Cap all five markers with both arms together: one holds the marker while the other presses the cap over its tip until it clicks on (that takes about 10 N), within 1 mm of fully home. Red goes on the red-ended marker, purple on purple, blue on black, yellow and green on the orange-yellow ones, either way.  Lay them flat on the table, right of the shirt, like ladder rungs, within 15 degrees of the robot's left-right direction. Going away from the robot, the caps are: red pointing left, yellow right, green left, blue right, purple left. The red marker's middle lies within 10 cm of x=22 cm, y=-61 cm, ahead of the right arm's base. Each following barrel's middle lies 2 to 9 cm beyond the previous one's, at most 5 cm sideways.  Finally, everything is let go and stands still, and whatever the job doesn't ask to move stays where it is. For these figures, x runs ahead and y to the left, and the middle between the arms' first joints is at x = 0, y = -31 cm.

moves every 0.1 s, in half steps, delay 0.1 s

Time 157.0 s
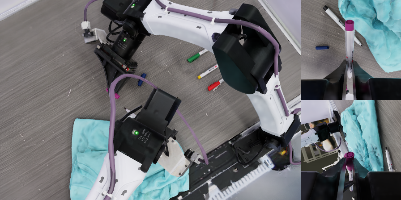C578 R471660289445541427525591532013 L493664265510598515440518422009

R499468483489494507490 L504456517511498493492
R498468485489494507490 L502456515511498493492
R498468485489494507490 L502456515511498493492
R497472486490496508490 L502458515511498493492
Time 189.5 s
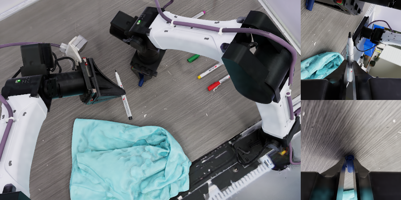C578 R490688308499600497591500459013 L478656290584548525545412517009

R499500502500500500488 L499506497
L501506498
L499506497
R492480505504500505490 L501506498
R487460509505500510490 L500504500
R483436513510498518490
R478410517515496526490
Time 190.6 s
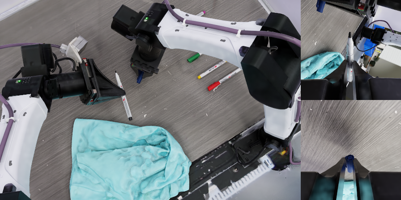C578 R489678309486599503593514466013 L478657290584548524545412518009

R471432543519464557490
R468432544518462558490
R462426542517460563490
R458420540518460566490
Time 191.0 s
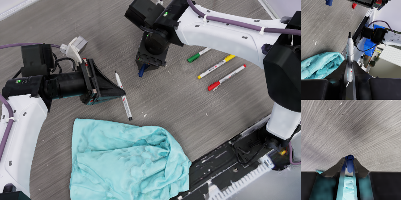C578 R490676313469595504593531479013 L478657290584548524545412518009

R460418538517458567490
R461414537517458567490
R461412537514456568490 L517502506500502500492
R463410533514456568490 L532502513
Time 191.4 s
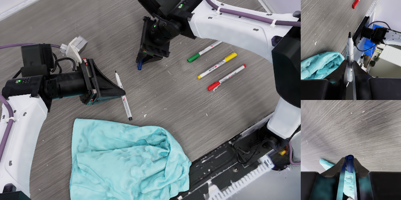C578 R488672318449586498586551492013 L478657290584548524545413518009

R465410530511456568490 L548504521500504500492
R467416527509458565490 L559500527
R470428521508466555490 L544496528503502499492
R469434519508466552490 L534494528
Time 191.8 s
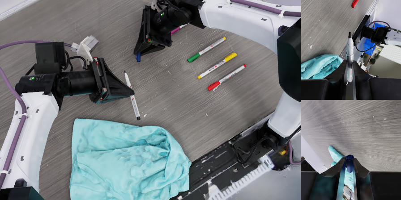C578 R487667321434574490575567502013 L485659291585549521546413518009

R467432519506468551490 L526492530
R466426524509468550490 L523492531504498500492
R472430522510476544490 L518492528
R474434515510476541490 L517492525
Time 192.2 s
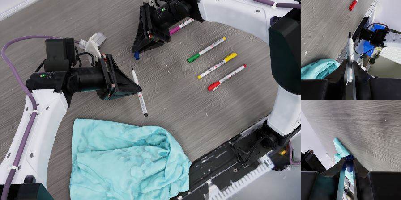C578 R485665322426564479564577508013 L489659294585549520546413518009

R474436507509476539490 L513494525503496499492
R471436505506476539490 L510494525
R474440507507480535490 L508494524503496499492
R479444503507484530490 L502492523506496499492
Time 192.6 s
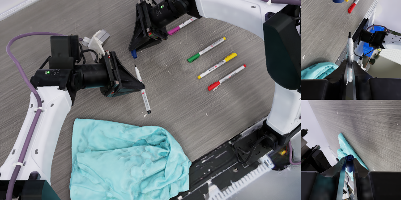C578 R483664321423557473557582511013 L490659295585549521546413519009

R478446501509486527490 L496490521506494499492
R480448502510488525490 L496490518506494499492
R481450504511488524490 L498492515504496500492
R481450507511490524490 L499492513
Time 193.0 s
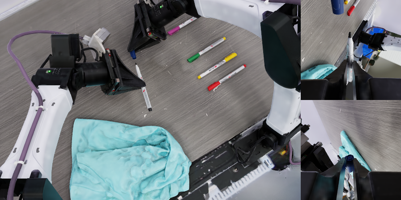C578 R483663321422555471555583511013 L491659296585549522545413519009

R483450508510490522490 L498492511
R483450508510492522490 L498492511
R483450508511492521490 L498492511
R484456507509492520490 L499492509
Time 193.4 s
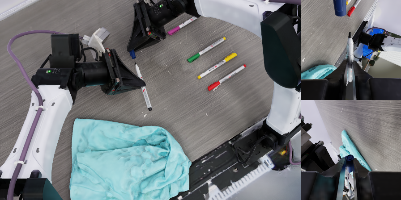C578 R483662321421554470553584513013 L491659296584549522546413519009

R488466504508494514490 L499492509
R494476501505496510490 L500494507
R498486499504498505490 L500496504
R501490498
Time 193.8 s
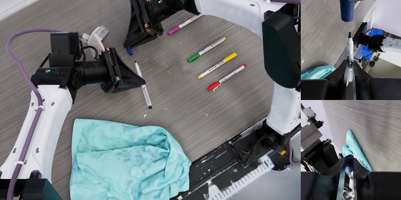C578 R481658321418549469546587517013 L491658298584549523546413518009

R501494498
R503494499
R503494499
R503494499
R501496498
hold
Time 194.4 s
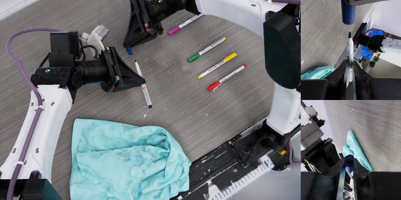C578 R481657321418548470545587518013 L491658298584549523546413518009

R503504499
R503508499
R503508499
R503508499
R503508499
R503508499
R501508498
R501506498
R501506498
R501508498 L497500501
R502508497 L492498502501498498492
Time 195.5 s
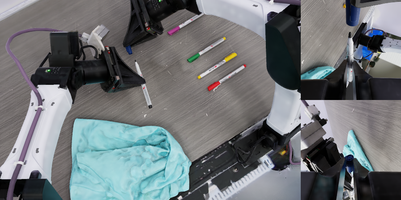C578 R481657321418548470545587518013 L491658298584549523546413518009

R500506496499500497490 L489498503
R499504497 L485496505
R496500495503498499490 L485496505
R494500491 L485496505501496498492
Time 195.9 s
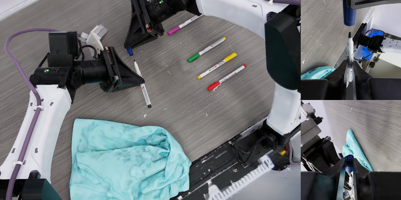C578 R481658321418549470546587517013 L490658298584549524545413518009

R494500491502496501490 L488496504
R494498491 L491498504
R495498492 L491498504
R495498492500496500490 L491496504
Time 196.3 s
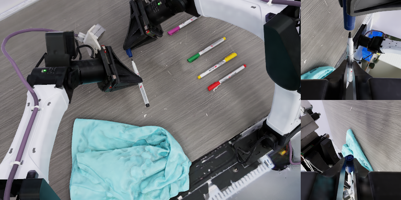C578 R481658320419550469546587518013 L488658299584549525545413518009

R494498491 L491496504501496498492
R493496493 L491498504
R493496493 L491498504
R494496494 L491498504
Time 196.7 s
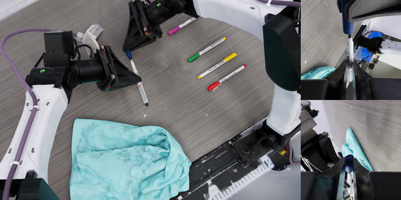C578 R480658319419550468546587518013 L488658299584548526545413519009

R494496494 L489498503
R494496494 L491498504
R494496494 L491498504
R495496492 L492498502
R494496494 L492498502
R496496495 L493498503
R498498496 L496498502
hold
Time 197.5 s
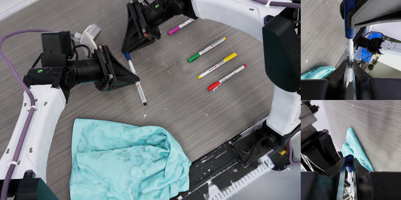C578 R479658317420549467546587519013 L486658299583549527545413520009

R503498507 L504498500
R503498507 L506498499
R501498506 L504498498
R501498506 L504498498
